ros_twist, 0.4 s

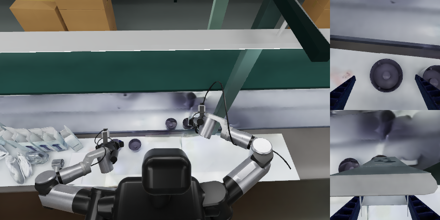R 504 -255 225, 60 1 -80, -7 -100 -6, 69. L 418 306 134, 70 10 -71, 14 -99 0, 103. Camera -100 -6 1321, 54 -3 -84, -4 -100 2

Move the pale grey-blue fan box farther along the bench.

right_twist: {linear: {x: -0.137, y: -0.026, z: 0.011}, angular: {x: 0.07, y: 0.24, z: -0.37}}
right_gripper: {position: 0.064}
left_twist: {linear: {x: 0.000, y: 0.000, z: 0.000}, angular: {x: 0.00, y: 0.00, z: 0.00}}
left_gripper: {position: 0.103}
